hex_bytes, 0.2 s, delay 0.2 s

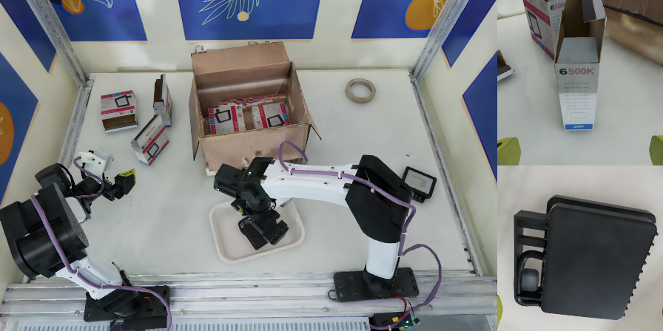R 21 886 343, 3 100 -2, 69 -3 -72, 93. L -354 847 497, 48 33 81, 86 -1 -51, 72. Camera 942, -1 86 51, 100 1 0

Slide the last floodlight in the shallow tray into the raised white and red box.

7FF7FB7FF7F280038800078E7F88C28108657F7384
